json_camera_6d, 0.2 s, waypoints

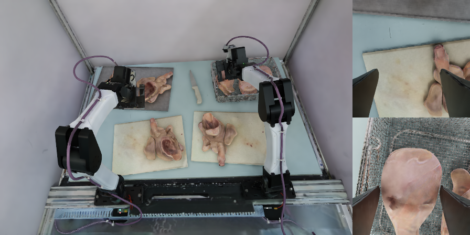R 264 -219 1123, -13 -24 96, 97 -23 7, 83. L -197 -52 970, 5 1 100, 100 -2 -5, 83. Camera 931, -6 -53 -85
{"right": {"position": [0.264, -0.219, 1.123], "rotation": [-0.202, -0.944, -0.260, 0.971, -0.228, 0.074], "gripper": 0.083}, "left": {"position": [-0.197, -0.052, 0.970], "rotation": [-0.018, -1.000, 0.012, 0.999, -0.019, -0.050], "gripper": 0.083}}

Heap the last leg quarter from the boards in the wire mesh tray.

{"right": {"position": [0.261, -0.221, 1.089], "rotation": [-0.207, -0.941, -0.268, 0.969, -0.235, 0.076], "gripper": 0.083}, "left": {"position": [-0.172, -0.036, 0.975], "rotation": [-0.001, -0.992, 0.126, 0.998, -0.009, -0.062], "gripper": 0.083}}
